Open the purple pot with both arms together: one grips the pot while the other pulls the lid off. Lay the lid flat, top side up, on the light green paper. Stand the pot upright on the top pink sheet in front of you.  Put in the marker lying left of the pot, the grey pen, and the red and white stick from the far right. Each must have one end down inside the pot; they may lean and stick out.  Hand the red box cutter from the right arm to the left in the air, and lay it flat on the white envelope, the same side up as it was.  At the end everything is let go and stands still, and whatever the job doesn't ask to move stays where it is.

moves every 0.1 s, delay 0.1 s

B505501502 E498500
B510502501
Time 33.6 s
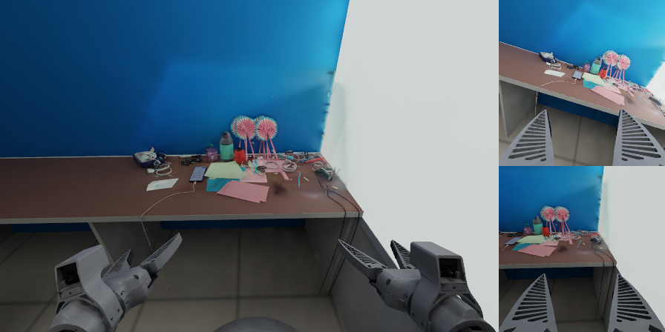C530 R572601332501534594600502498119e548560171 L439602333502537593596472509119e455560170 E500530

B514503500
B518504500
B520505500
B521505500
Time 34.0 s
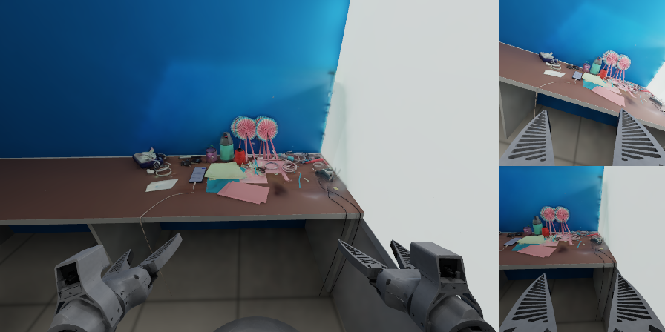C531 R573607334500534594600502500119e551566173 L440607333501537593595472510119e458566171 E500530

B521506499
B521506499
B521506500
B521506500
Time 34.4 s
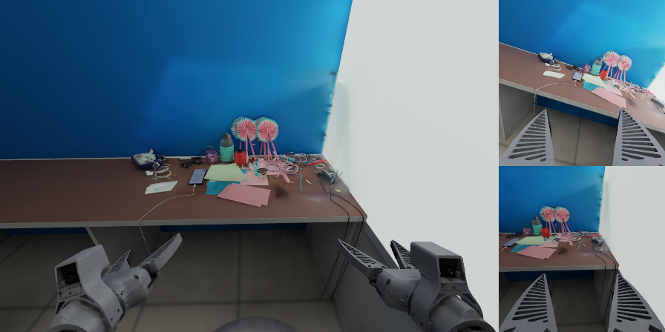C531 R572607331500534594600502499119e549566170 L438607331502537593596472509119e456566169 E500530

B521506500
B522506499
B522506499
B522506500
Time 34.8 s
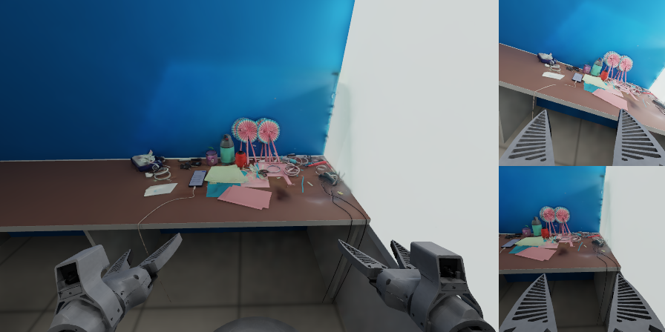C530 R574606332502534594600502497119e548564171 L440606335504537593596472507119e455564172 E500530

B521506500
B521505500
B521505499
B521505499
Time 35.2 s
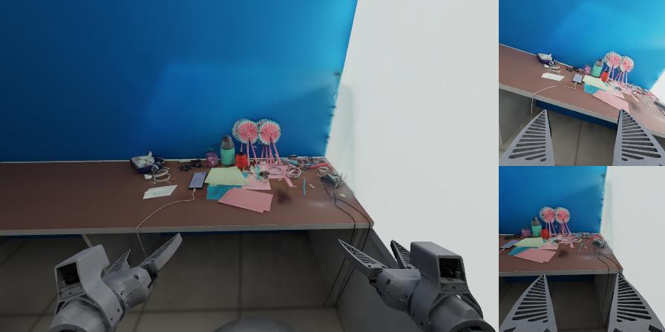C530 R577606333500534594600502499119e555564171 L443606332502537593596472510119e462564170 E500530

B521506500
B521506500
B521506500
B522506499
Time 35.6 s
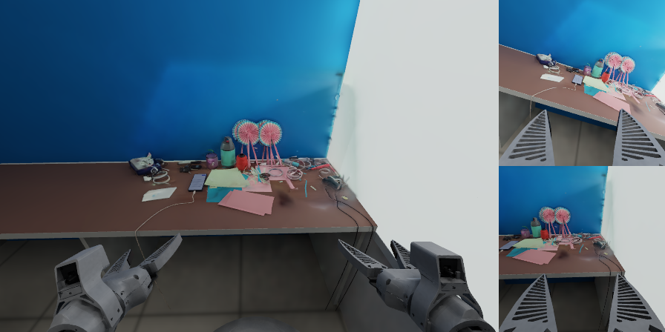C530 R573603338500534594600502499119e550561176 L439603337502537593596472509119e457561175 E500530

B522506499
B522506500
B521506500
B521506499
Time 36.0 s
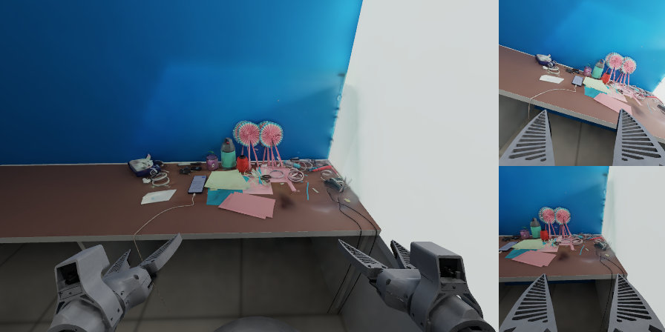C531 R570604337499534594600502500119e548562175 L436604336501537593595472510119e455562173 E500530

B521506499
B521506500
B521506500
B521505499
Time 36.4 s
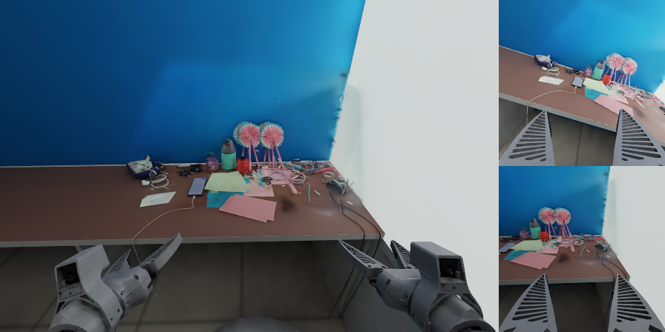C530 R574601335500534594600502499119e551560174 L440602335502537593596472509119e458560172 E500530

B521505499
B521505499
B522506499
B522506499
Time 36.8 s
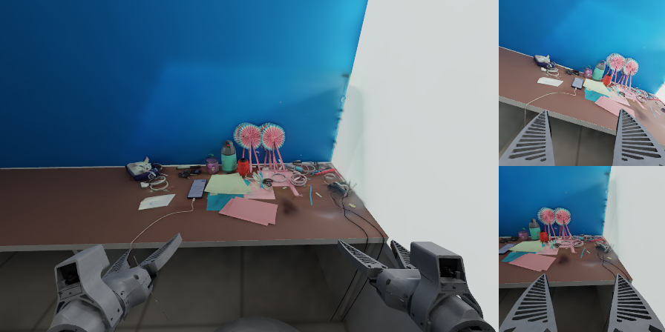C530 R574606335500534594600502500119e552565174 L440606334501537593595472510119e459564172 E500530

B522506500
B522506500
B521506499
B521506499
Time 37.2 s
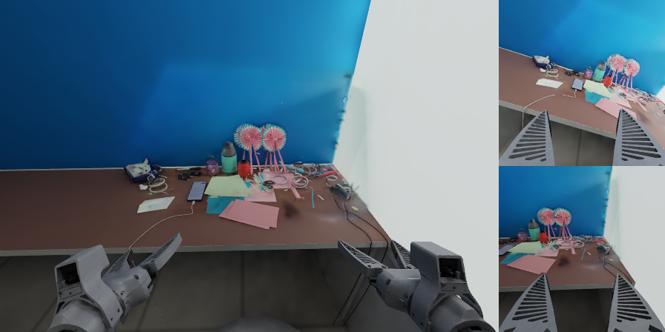C530 R577607335501534594600502498119e553566174 L443607336502537593596472509119e460565173 E500530

B521506499
B521506500
B521506500
B521506499
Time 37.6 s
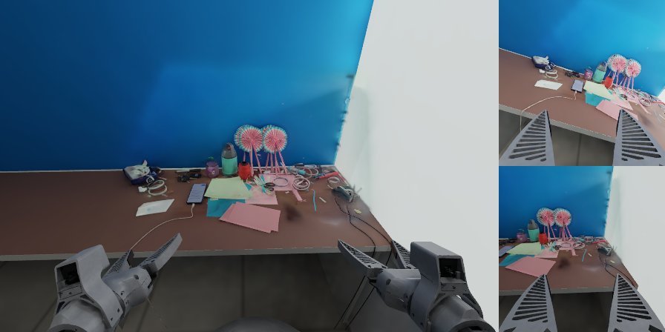C530 R574606336500534594600502499119e550565174 L440606335502537593596472509119e458565173 E500530

B521506499
B521506499
B521505499
B521505499
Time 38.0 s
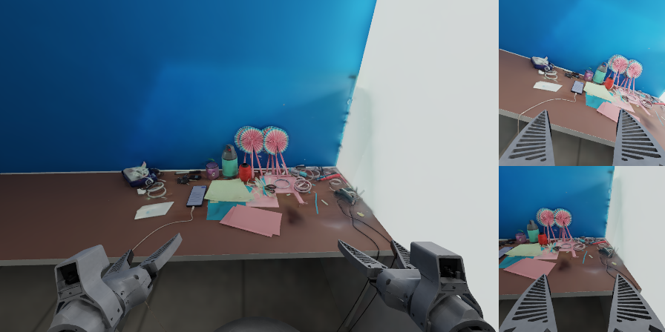C530 R574606338498534594600502501119e554564176 L440606335500537593595472511119e461564173 E500530

B522505500
B522506500
B522506499
B521506499
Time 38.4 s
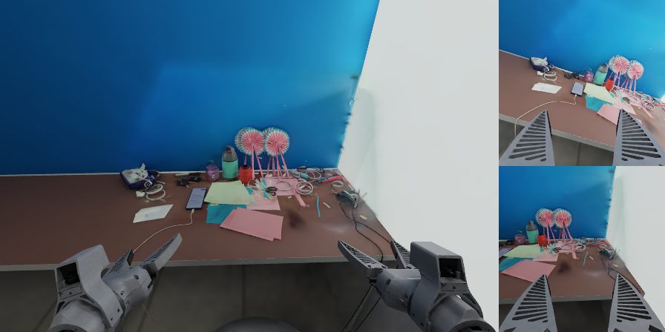C531 R573606336498534594600502501119e553565174 L439607334500537593595472511119e460565172 E500530

B521506499
B521506500
B521506500
B521506499
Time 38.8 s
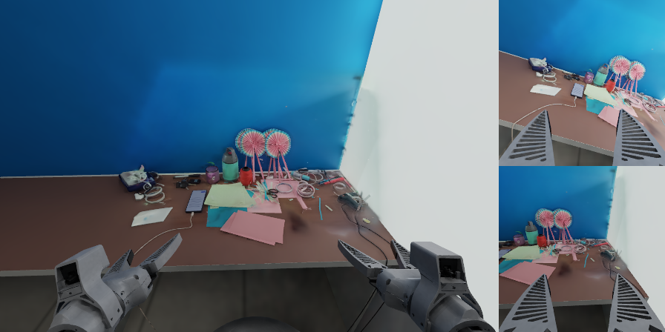C530 R575606335500534594600502499119e552565173 L441607334502537593596472509119e459565172 E500530

B521506499
B521506499
B521506499
B522506500
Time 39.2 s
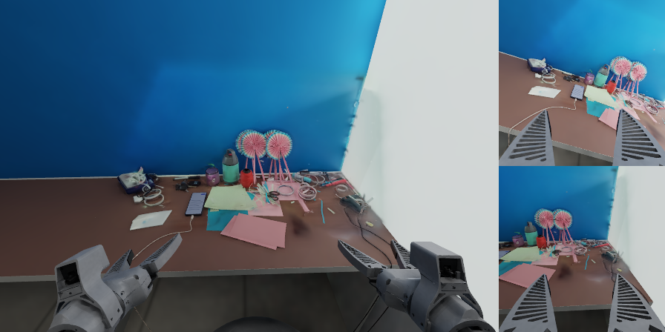C530 R572603337500534594600502499119e548562176 L438604338502537593596472509119e456562175 E500530

B522506500
B522505499
B522505499
B521505499
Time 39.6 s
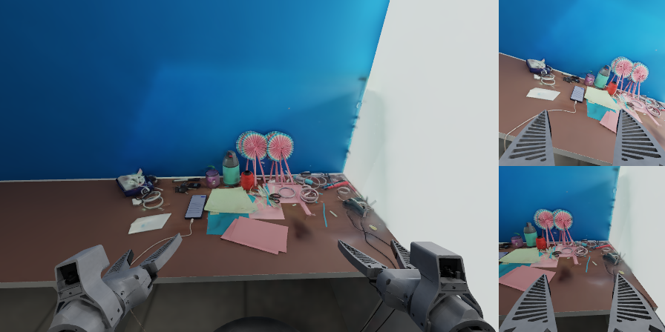C530 R576608333500534594600502499119e553566171 L442608332501537593595472510119e460566169 E500530

B521506499
B521506500
B521506500
B521506499
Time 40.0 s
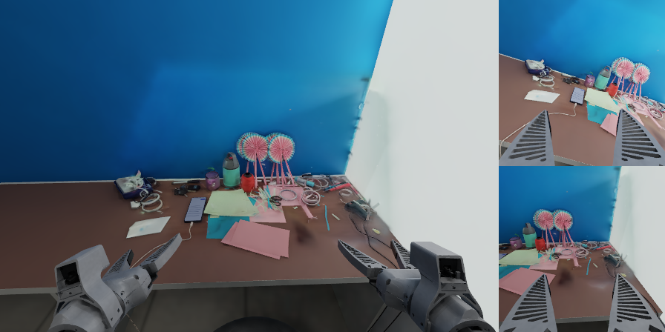C530 R573604335500534594600502499119e549562174 L439604335502537593596472509119e456562173 E500530

B521506499
B521506499
B521506500
B521506500
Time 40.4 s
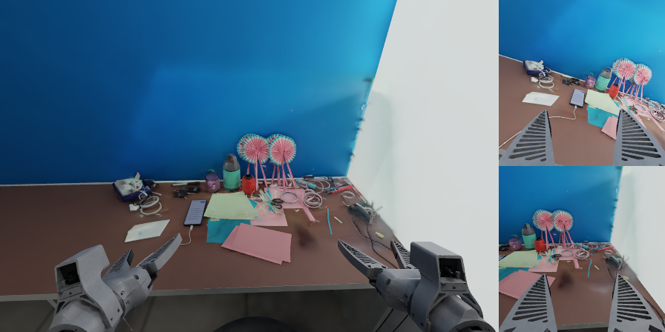C530 R573605336500534594600502499119e550564175 L439605336502537593596472509119e457564174 E500530

B521506499
B522506499
B522506499
B522506500
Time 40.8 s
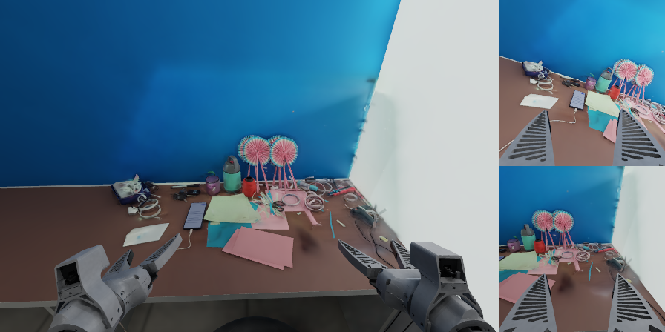C530 R573604336500534594600502499119e550563175 L439605336502537593596472510119e457563173 E500530

B521506500
B521505499
B521505499
B521505499
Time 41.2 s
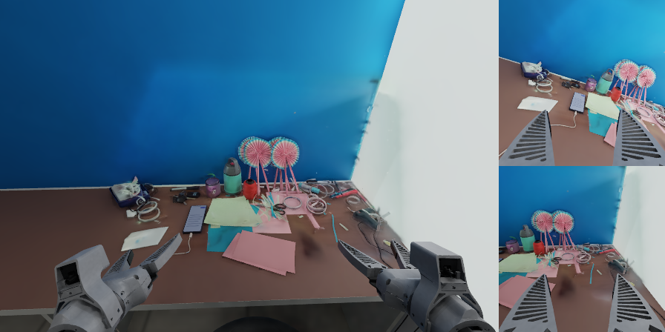C530 R572605336500534594600502499119e549564175 L438605336502537593596472509119e456564173 E500530

B521506500
B521506500
B521506499
B521506499
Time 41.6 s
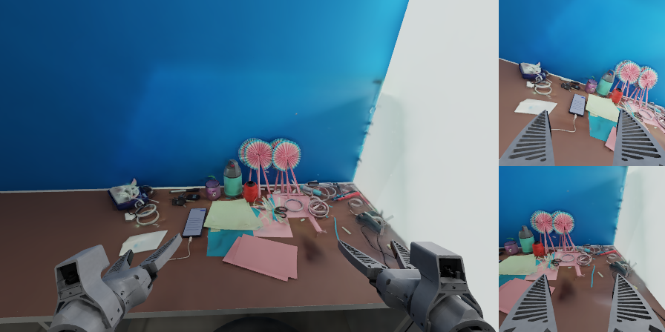C530 R573603335500534594600502499119e549562173 L439603335502537593596472509119e456562172 E500530

B522506499
B522506499
B522506499
B521506500
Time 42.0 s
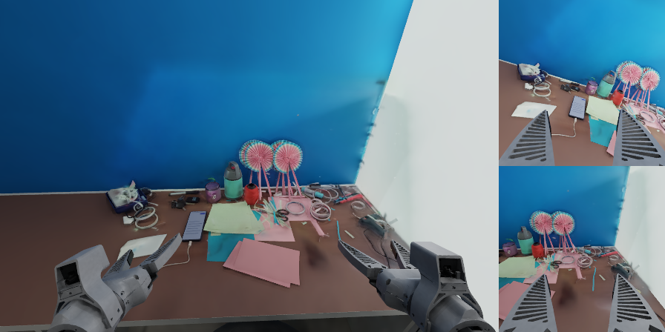C530 R574602331501534594600502498119e550561170 L440602332503537593596472509119e457560169 E500530

B521506500
B521506499
B521506499
B521505499
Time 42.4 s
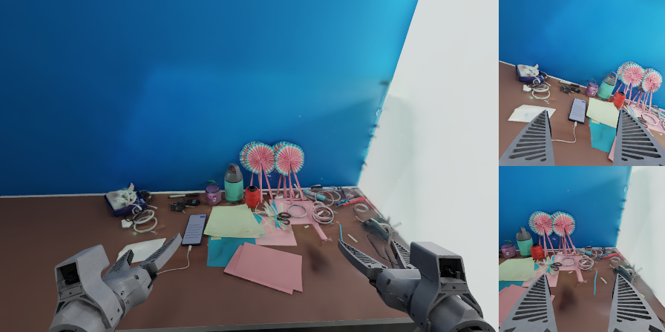C530 R575605334499534594600502500119e553564172 L441606333501537593595472510119e460564170 E500530

B521505500
B521505500
B521506499
B522506499
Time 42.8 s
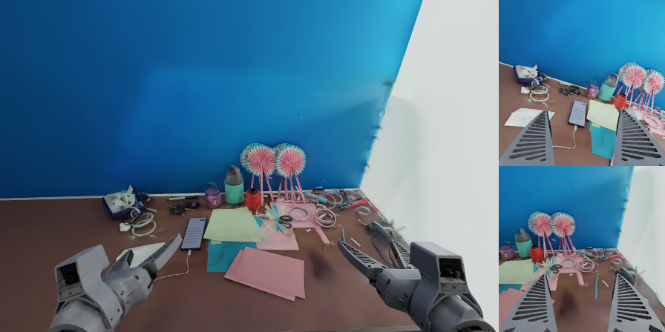C530 R574605336500534594600502499119e552564175 L440605336502537593596472510119e459563173 E500530

B522506499
B522506499
B521506500
B521506500
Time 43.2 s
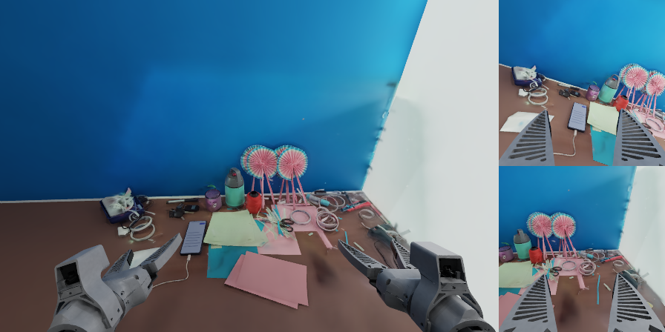C530 R577605336500534594600502499119e554564175 L443605336502537593596472509119e462564173 E500530

B521506499
B521506499
B521506499
B521506500
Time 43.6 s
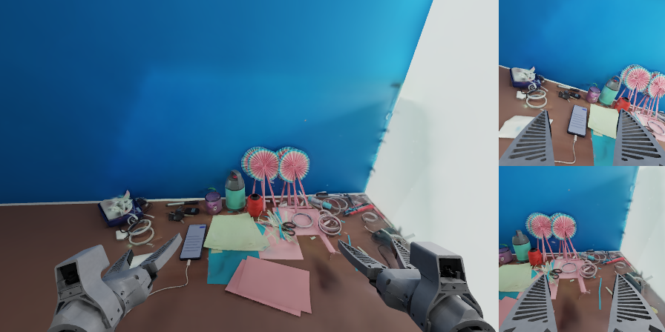C530 R574605335500534594600502499119e551564173 L440606335502537593596472509119e458564172 E500530

B521506500
B521506499
B522506499
B522505500
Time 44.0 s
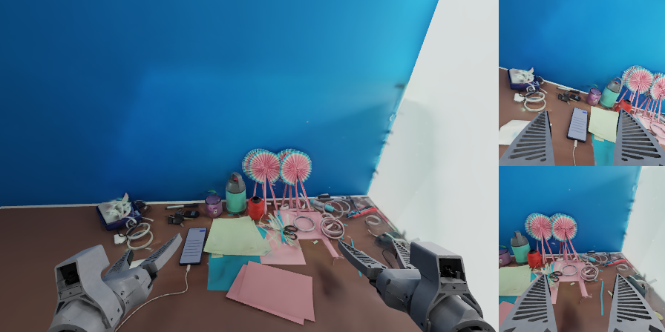C530 R572608338500534594600502499119e549567176 L438608338502537593596472509119e456566175 E500530

B522505499
B521505499
B521506499
B521506499
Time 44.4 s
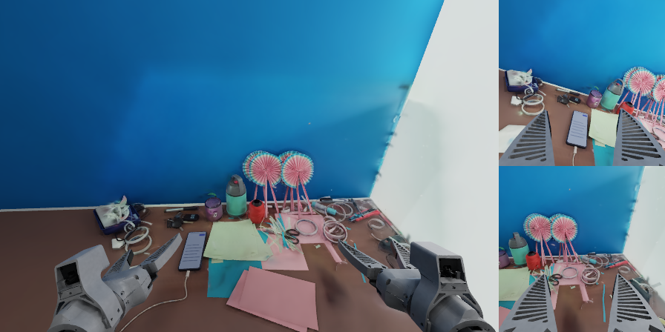C531 R575606333500534594600502499119e551564172 L441606334502537593596472509119e458564171 E500530

B521506499
B521506499
B517505500
B512504500
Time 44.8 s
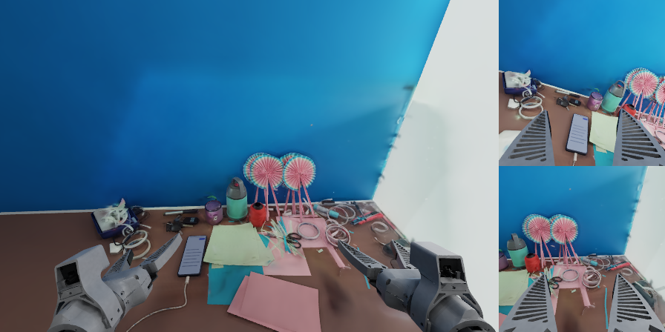C531 R573606332501534594600502498119e548565171 L439606334503537593596472508119e455564171 E500530

B507503500
hold
hold
hold
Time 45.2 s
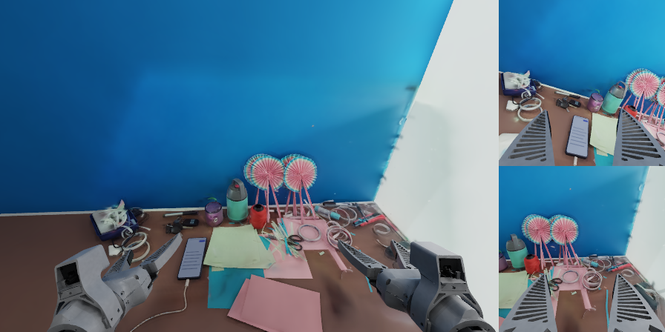C530 R573609333500534594600502499119e550567172 L439609333502537593596472509119e457567171 E500530

hold
E500590
E500590
E500547
E500509
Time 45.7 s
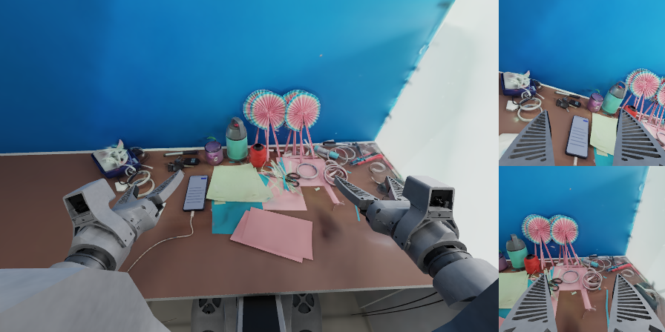C546 R575600333500534594600502499119e552558172 L441600333502537593596472509119e459558170 E500547

hold
hold
L503506510502503503486
L507513520503507506486
L512522535505512510493e451540525
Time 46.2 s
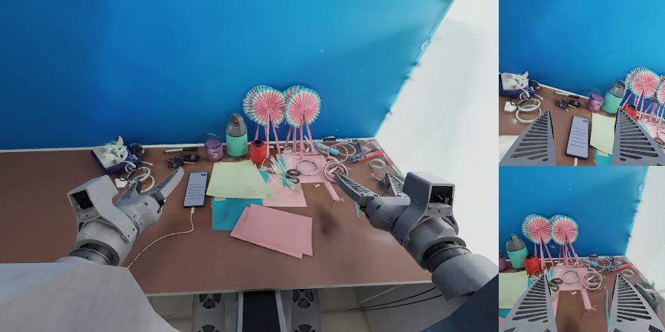C547 R575599333500534594600502499119e552558172 L442602335503536593596474507108e456561173 E500547

L515526547507515512500e442546537
L517528552507515512500
L516527554507514511500
L516527554505511508500
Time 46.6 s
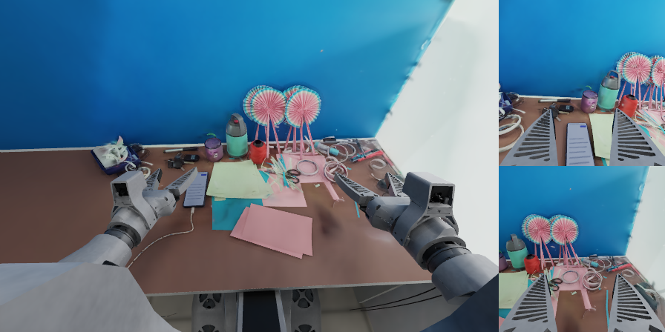C547 R575599333500534594600502499119e552558172 L447614352516531594599489487104e439577186 E500547

L514527555503509506500
L514525554502507505500
L512524553501506504500
L511520546501505504500
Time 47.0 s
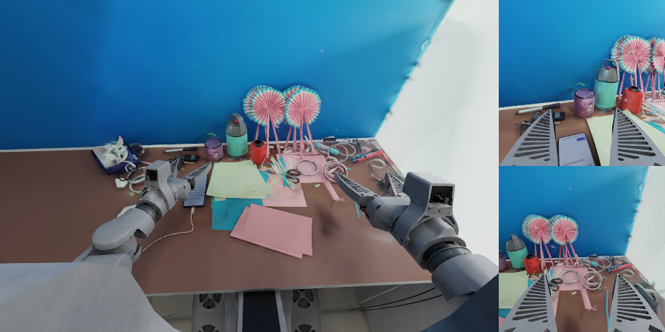C547 R575599333500534594600502499119e552558172 L453625370524530592597497476104e431589205 E500547

L509517540502505504500
L507512530501504503500
L504508522501502502500
L503503512
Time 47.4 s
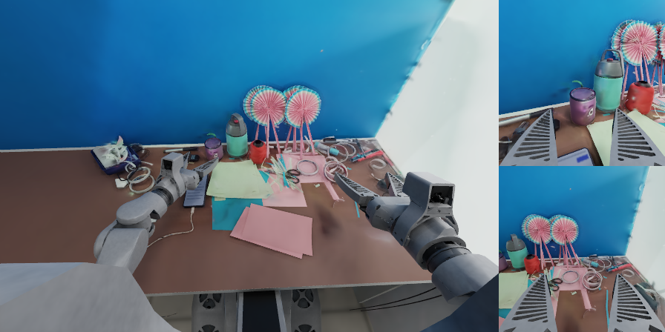C547 R575599333500534594600502499119e552558172 L457634386529530591595501469104e428595223 E500547

L501501505
hold
hold
hold
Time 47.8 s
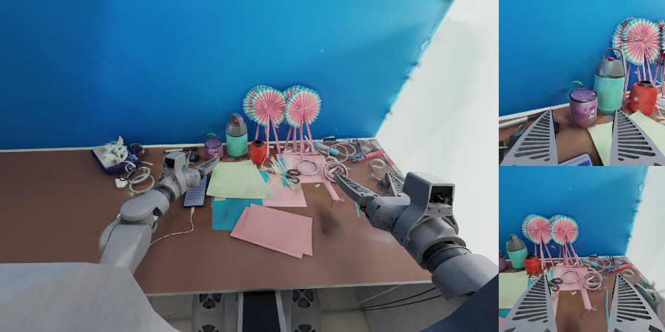C547 R575599333500534594600502499119e552558172 L457634388529530591595502469104e428596226 E500547

L504507509
L506514518500499501500
L508519531
L510521541500497500500
L509515540
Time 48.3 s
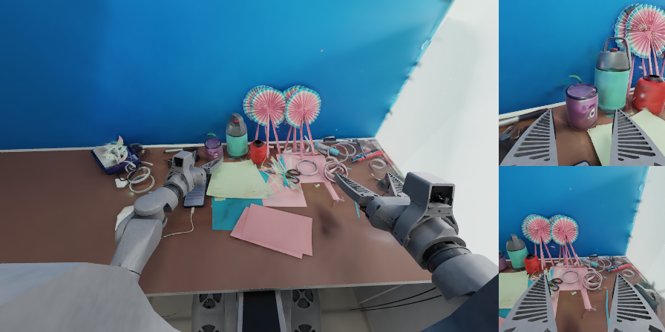C547 R575599333500534594600502499119e552558172 L460640394529531591595503469104e429597232 E500547

L509507536
L506503527
L504502520
L502501510
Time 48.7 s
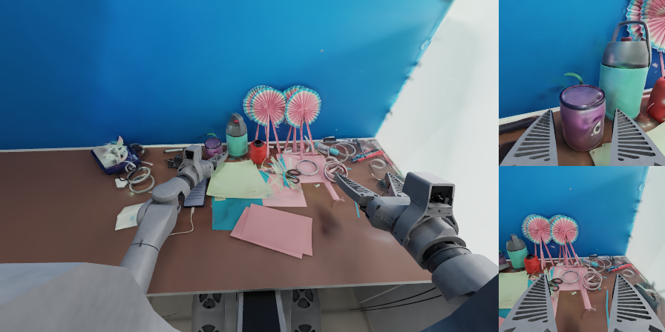C547 R575599333500534594600502499119e552558172 L463646408527531591596503471104e432599246 E500547

L501499504
hold
hold
hold
R500500500500500500477 L500500500500500500460
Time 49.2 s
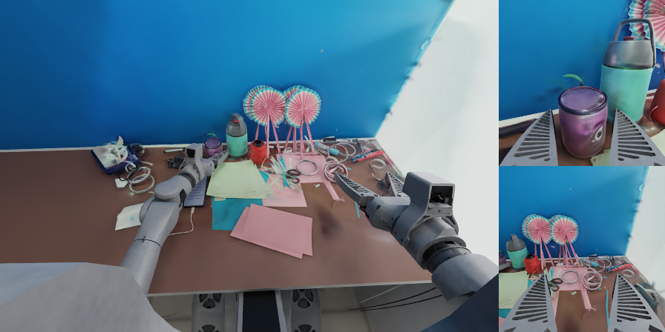C547 R575599333500534594600502499119e552558172 L464646410527530591596503471104e433598249 E500547

R500500500500500500477 L500500500500500500460
R500500500500500500491 L500500500500500500460
L500500500500500500460
L500500500500500500460
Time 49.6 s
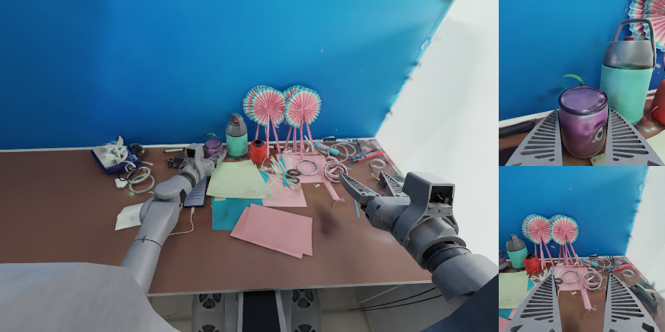C547 R575599333500534594600502499094e552558172 L464646410527530591596503471083e433598249 E500547

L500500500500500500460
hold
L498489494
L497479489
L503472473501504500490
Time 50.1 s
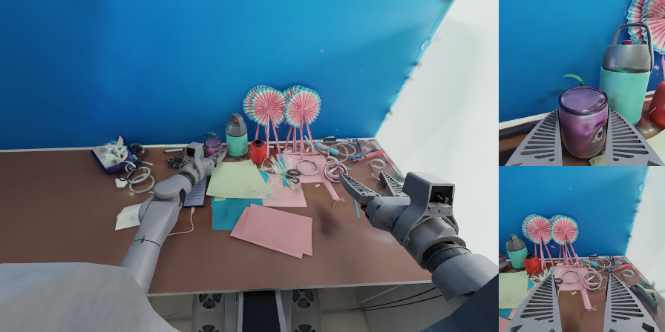C547 R575599333500534594600502499094e552558172 L464643409527530592596503471083e432598247 E500547

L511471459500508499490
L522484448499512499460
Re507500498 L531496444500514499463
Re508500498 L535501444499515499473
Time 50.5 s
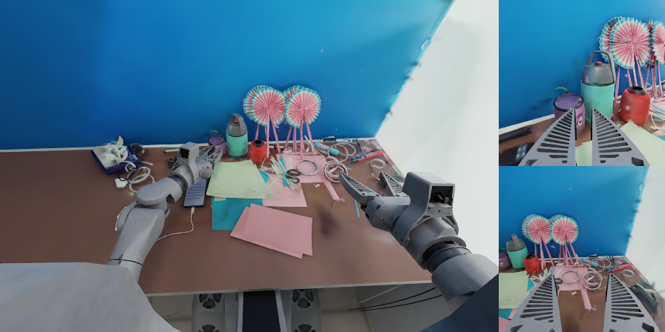C547 R575599333500534594600503499094e552558172 L471633394538529588591503459014e428597235 E500547

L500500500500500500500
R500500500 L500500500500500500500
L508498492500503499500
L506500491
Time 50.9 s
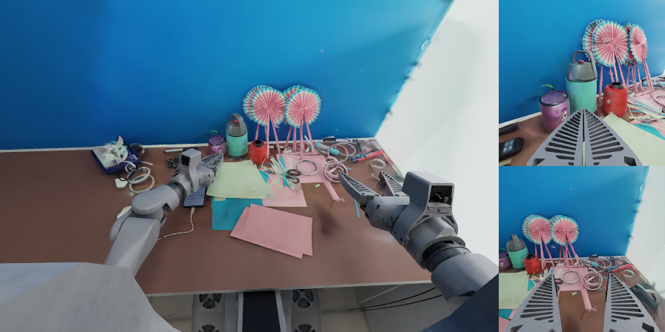C547 R574599333500534594600502499095e553558171 L474633388543529585589502454000e426596230 E500547

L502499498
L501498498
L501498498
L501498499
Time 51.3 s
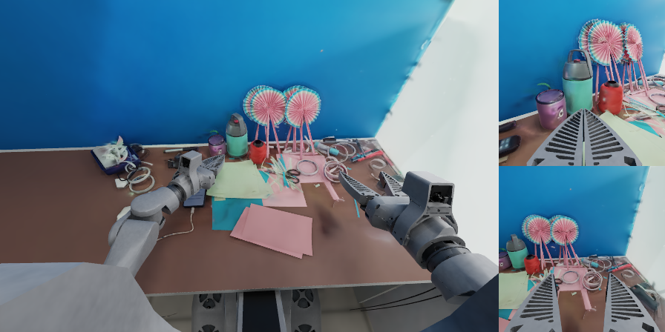C547 R574599333500534594600502499095e554558171 L476634386545530584588502452000e426596229 E500547

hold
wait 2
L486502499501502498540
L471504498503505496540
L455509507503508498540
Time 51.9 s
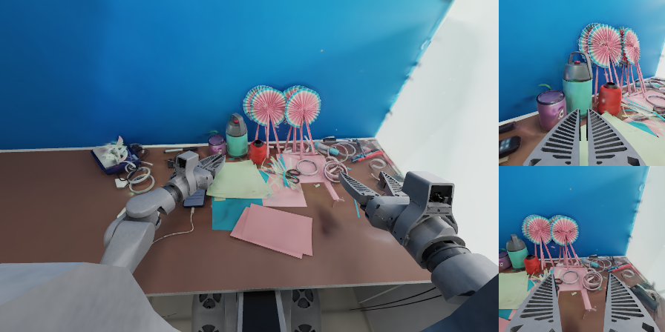C547 R574599333500534594600502499095e554558171 L475633385547528584587500451011e425595228 E500547

L449508516502511499540
L461502530500513502540
L476497540499513506540
L487492536499510505528
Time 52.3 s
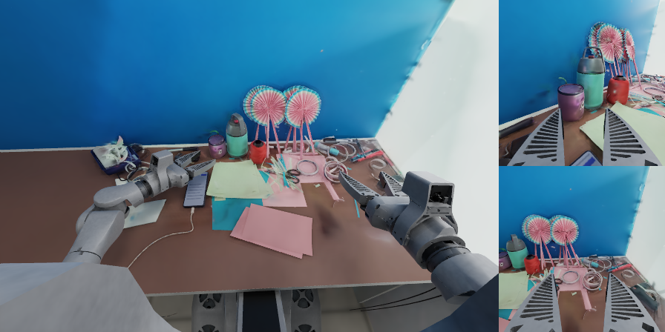C547 R574599333500534594600502499095e554558171 L458637391562526574576499436081e413590244 E500547

L490492527500507504515
L495497514500504503505
L497498507
hold
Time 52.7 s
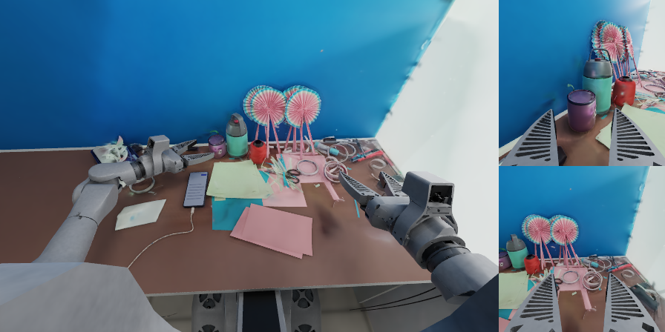C547 R575599333500534594600502499095e554558171 L456635399567529568570502429101e409586258 E500547

L500503500
L500503500
L499503500
hold
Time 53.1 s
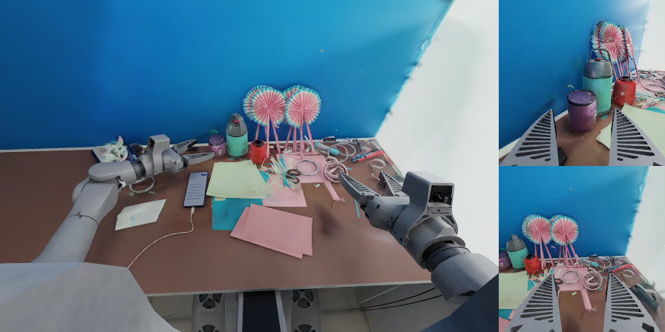C547 R575599333500534594600502499095e554558171 L456634400567529568570503429101e409585259 E500547

hold
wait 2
L505507506
L511514512
L519517521
